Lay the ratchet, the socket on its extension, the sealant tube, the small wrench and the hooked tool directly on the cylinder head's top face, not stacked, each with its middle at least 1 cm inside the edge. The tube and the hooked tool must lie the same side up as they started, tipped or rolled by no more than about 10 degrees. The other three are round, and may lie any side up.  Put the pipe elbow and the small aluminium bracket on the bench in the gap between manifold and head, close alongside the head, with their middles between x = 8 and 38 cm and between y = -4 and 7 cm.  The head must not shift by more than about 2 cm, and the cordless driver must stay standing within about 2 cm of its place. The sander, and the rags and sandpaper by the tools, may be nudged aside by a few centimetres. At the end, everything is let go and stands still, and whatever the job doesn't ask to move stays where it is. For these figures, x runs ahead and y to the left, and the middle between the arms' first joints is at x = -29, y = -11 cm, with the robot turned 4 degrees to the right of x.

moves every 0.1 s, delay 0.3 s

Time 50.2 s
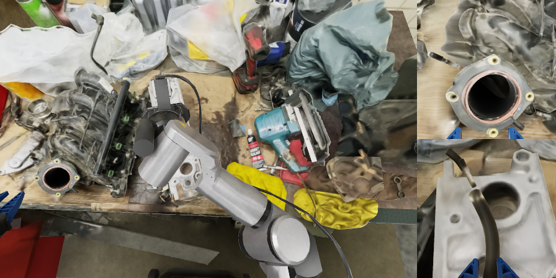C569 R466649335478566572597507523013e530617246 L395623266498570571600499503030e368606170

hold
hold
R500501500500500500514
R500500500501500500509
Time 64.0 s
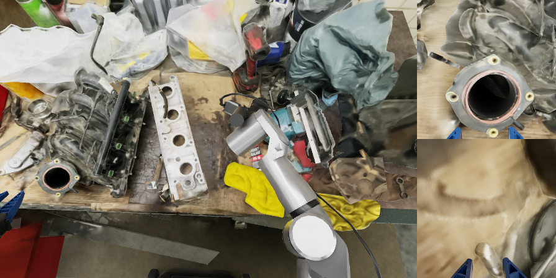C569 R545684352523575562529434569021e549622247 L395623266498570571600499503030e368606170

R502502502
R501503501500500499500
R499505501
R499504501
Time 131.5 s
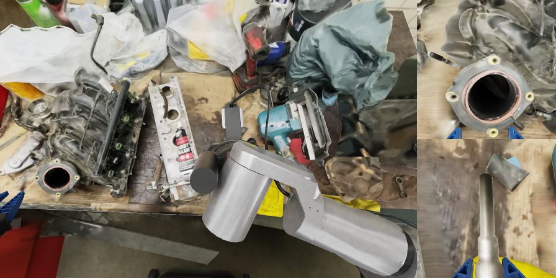C569 R509637299501586551599493510020e563588237 L395623266498570571600499503030e368606170

R433500487498493504490e451513508
R448503486497495503490e461512504
R468504490498497502490e475508502
R486503496e490504501
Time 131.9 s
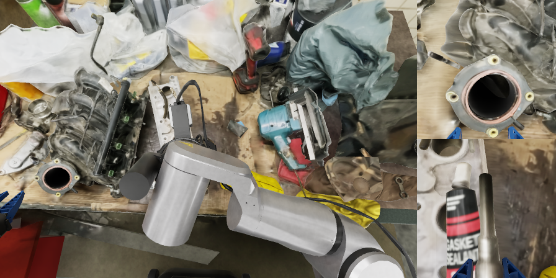C569 R484635298493586551598497519020e548591241 L395623266498570571600499503030e368606170

R497501499
hold
hold
hold
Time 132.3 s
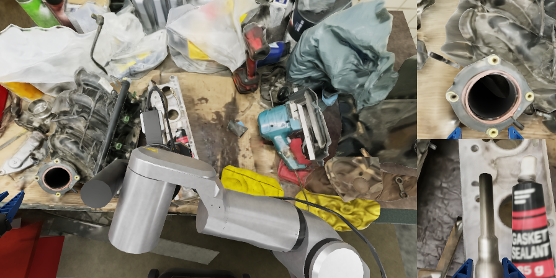C569 R473636295489586549597499523020e538595243 L395623266498570571600499503030e368606170

R499512506e500506502
R499533515e501517506
R500541516e501521507
R501526507e501513504
R500508501
hold
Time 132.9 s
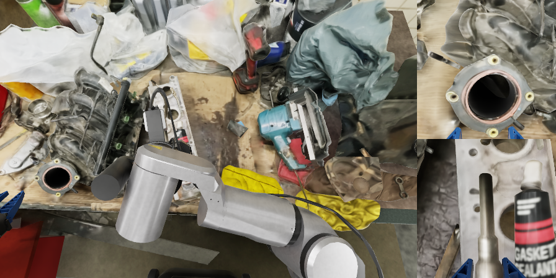C569 R473645300489586549597500523020e538598244 L395623266498570571600499503030e368606170

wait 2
R499502500
R500504500
R500505500
R500504500
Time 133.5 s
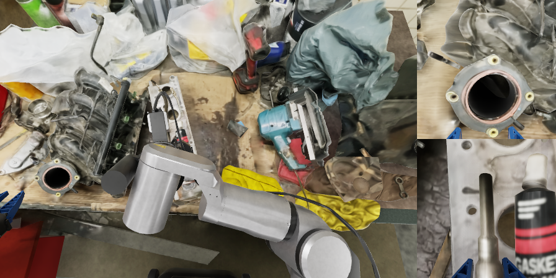C569 R473647300489586549597500523020e539600245 L395623266498570571600499503030e368606170

R500504500
R500504500
R500500500
hold
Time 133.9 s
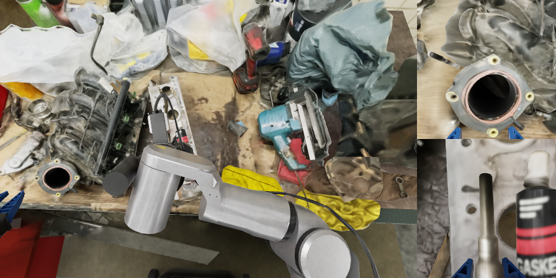C569 R473648300489586549597500523020e539601245 L395623266498570571600499503030e368606170

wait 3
R500500500500500500514
R500500500500500500508
R500500500500500500506
hold
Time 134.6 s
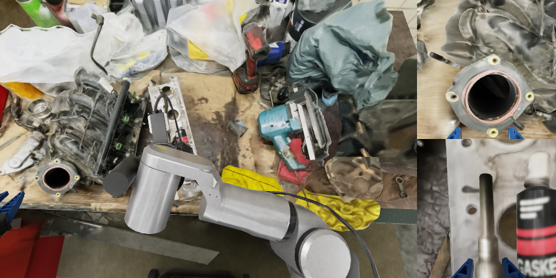C569 R473648300489586549597500523021e539601245 L395623266498570571600499503030e368606170

hold
hold
hold
hold
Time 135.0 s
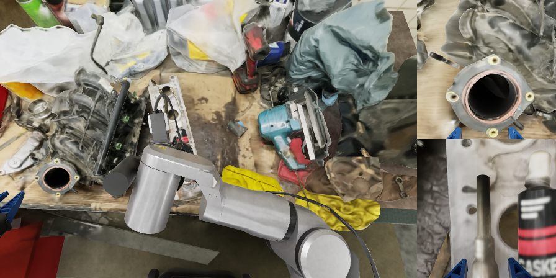C569 R473648300489586549597500523028e539600244 L395623266498570571600499503030e368606170

R501488499
R501475497
R516463497508501502500
R532459497515501504500
R542459496518501504500
R543462495518501504500
R526477497510500502500
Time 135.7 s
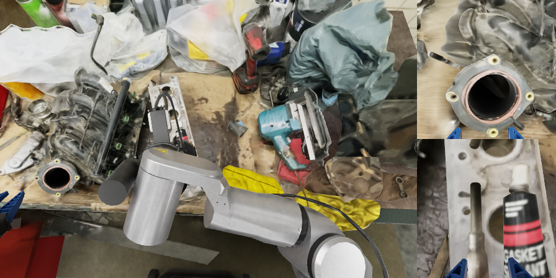C569 R479636299487581558598500522028e546596243 L395623266498570571600499503030e368606170

R509493499e512494495
Re503496498
R501499501
hold
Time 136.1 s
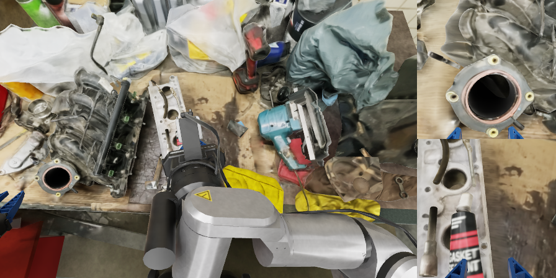C569 R489626297485571569598499521028e560593240 L395623266498570571600499503030e368606170

hold
hold
hold
hold
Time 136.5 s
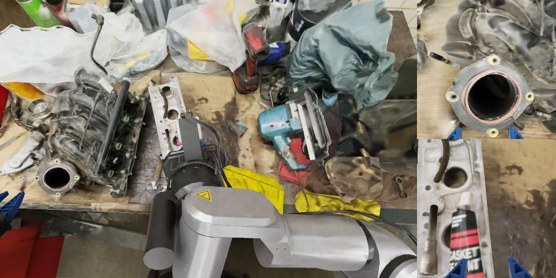C569 R490626297486571569598499521028e560592240 L395623266498570571600499503030e368606170

hold
hold
hold
hold
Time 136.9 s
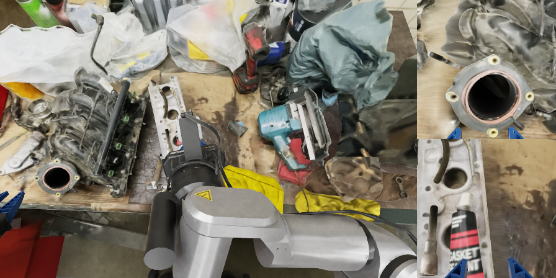C569 R490626297486571569598499521028e561592240 L395623266498570571600499503030e368606170

hold
hold
hold
hold
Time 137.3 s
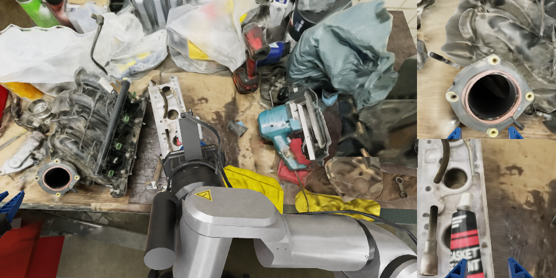C569 R490626297485571569598499521028e561592240 L395623266498570571600499503030e368606170

done
